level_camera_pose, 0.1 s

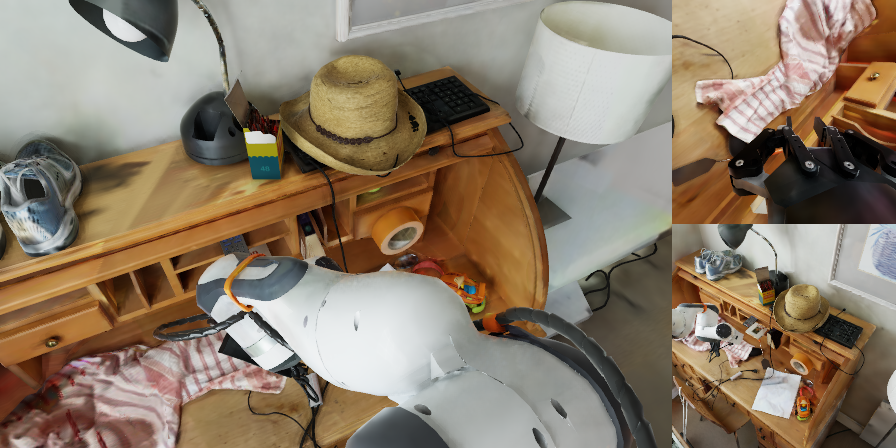R -228 803 445, -64 75 16, -76 -65 4, 40. Camera 993, 0 74 67, 100 1 0
R443701361436575516424435504040

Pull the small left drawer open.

R432698356452586518412453492040
